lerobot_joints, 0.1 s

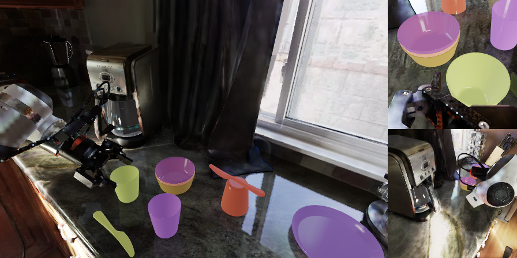R joints 11 0 20 -150 -75 118 -30, 445 43 80, 46 -71 -53, -86 -50 -8, 88. Camera 213 -407 479, 67 57 -47, 66 -75 1
{"j1.pos": 10.5, "j2.pos": -0.1, "j3.pos": 19.9, "j4.pos": -149.6, "j5.pos": -74.9, "j6.pos": 118.0, "j7.pos": -29.6, "grip.pos": 100}

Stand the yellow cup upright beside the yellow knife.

{"j1.pos": 13.3, "j2.pos": -5.8, "j3.pos": 22.3, "j4.pos": -150.3, "j5.pos": -67.1, "j6.pos": 115.1, "j7.pos": -35.3, "grip.pos": 100}
